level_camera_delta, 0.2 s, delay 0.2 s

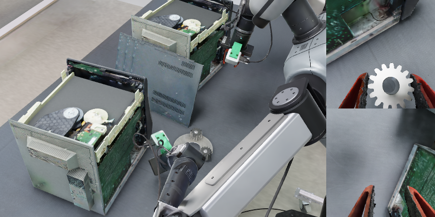R 234 780 1082, -19 98 5, -92 -19 34, 32. L -13 934 765, -35 74 57, 85 0 52, 42. Camera 1015, 0 68 73, 100 0 0

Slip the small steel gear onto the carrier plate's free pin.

R477487497506465508499 L521498522502507500458
